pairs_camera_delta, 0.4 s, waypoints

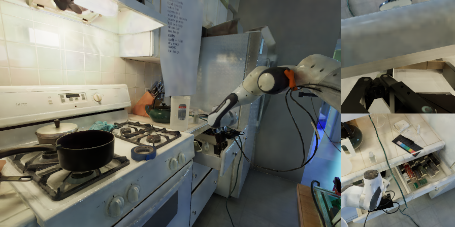R 341 293 1099, 9 99 6, -71 11 -70, 73. Camera 328, 5 -98 -21

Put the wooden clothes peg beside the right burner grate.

position x=-4 y=-23 z=-4 rotation rx=+0.2 ry=+0.7 rz=+0.2 grip=-40
